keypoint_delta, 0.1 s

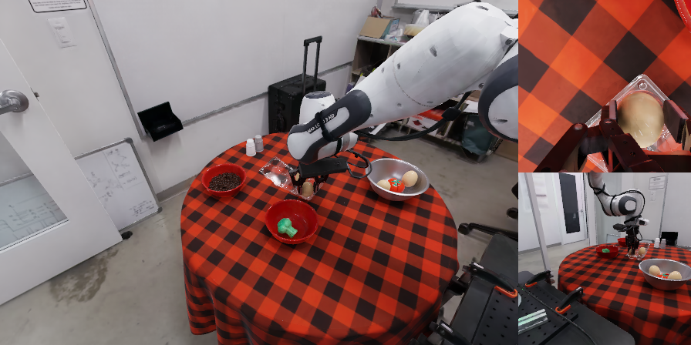R 144 610 646, 0 100 -1, -99 0 -13, 44. Camera 651, -2 63 78, 100 4 0

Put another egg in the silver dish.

R501467499462501495541501504
